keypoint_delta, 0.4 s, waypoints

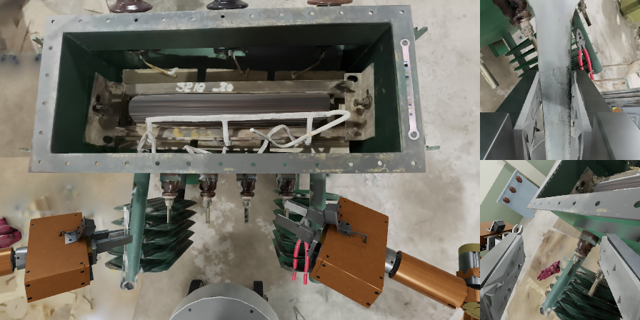R 60 453 -59, -88 27 39, 45 75 48, 36. L -259 523 -117, 80 59 10, 56 -68 -47, 12. Camera 1404, -5 100 7, 100 5 0

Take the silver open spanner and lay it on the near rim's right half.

R431566438504411474464407483 L538488521526427494553414487
